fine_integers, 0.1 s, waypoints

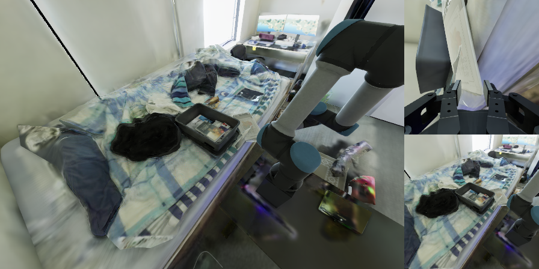R 223 -236 57, 66 66 -36, -19 -32 -93, 33. Camera 63 505 769, 48 -44 -76, -70 -71 -4
22262,-23569,5732,-18689,6753,-5853,3348

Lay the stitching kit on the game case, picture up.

22498,-23520,3738,-16522,5423,-6885,3359
